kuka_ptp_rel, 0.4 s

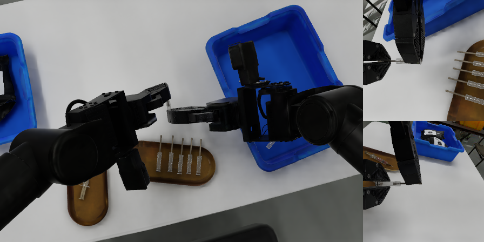R joints -25 -27 42 -69 -76 40 8, 440 -38 110, 30 70 -65, 15 -70 -70, 8. L joints -58 24 -94 -69 -68 -14 -18, 491 -27 130, 38 -50 -78, 21 87 -45, 3. Camera 255 -4 1021, 18 -5 -98, -25 -97 0

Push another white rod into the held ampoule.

R: PTP_REL {A1 0.01, A2 -0.03, A3 0.02, A4 -0.07, A5 -0.04, A6 0.00, A7 -0.12}
R: GRIP(0.0)
L: PTP_REL {A1 0.13, A2 0.25, A3 0.09, A4 -0.44, A5 -0.16, A6 0.43, A7 -0.22}
L: GRIP(27.2)
